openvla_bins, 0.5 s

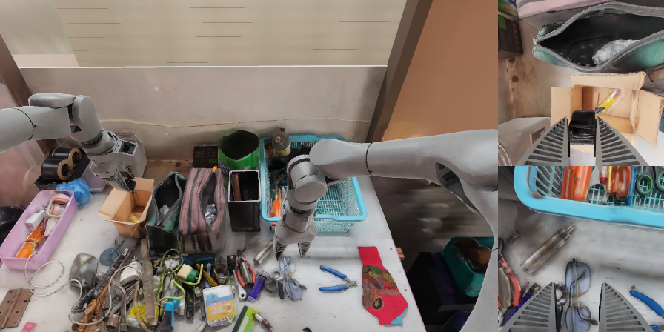R 117 254 925, -1 69 72, 99 -10 11, 61. L -373 52 988, 4 52 86, -12 85 -51, 36. Camera 883, 0 -73 -68

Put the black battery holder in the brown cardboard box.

128 132 132 128 128 128 128 128 131 132 128 128 128 42
